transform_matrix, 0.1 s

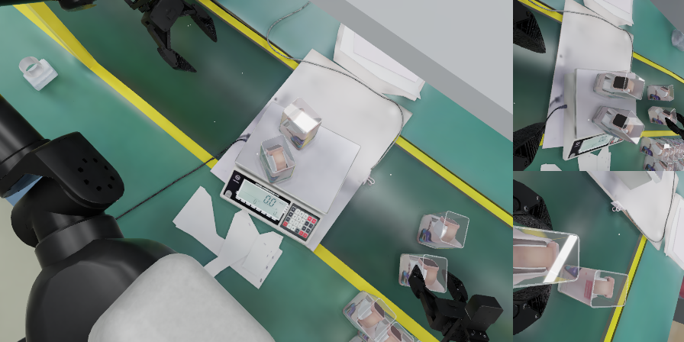R 566 -240 111, 45 54 -71, 77 -64 0, 67. L 327 484 288, 36 -61 -71, -86 -50 0, 89. Camera 205 40 1008, 11 19 -98, 86 -50 0
right matrix: 0.457 0.766 0.452 0.566 0.547 -0.643 0.537 -0.240 0.702 0.002 -0.713 0.111; gripper: 0.067
left matrix: 0.354 -0.864 0.359 0.327 -0.613 -0.504 -0.609 0.484 0.707 -0.004 -0.708 0.288; gripper: 0.089

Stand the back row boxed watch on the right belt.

right matrix: 0.457 0.766 0.453 0.566 0.545 -0.643 0.538 -0.238 0.703 0.001 -0.711 0.107; gripper: 0.040
left matrix: 0.353 -0.865 0.358 0.327 -0.614 -0.503 -0.609 0.484 0.706 -0.005 -0.708 0.288; gripper: 0.088
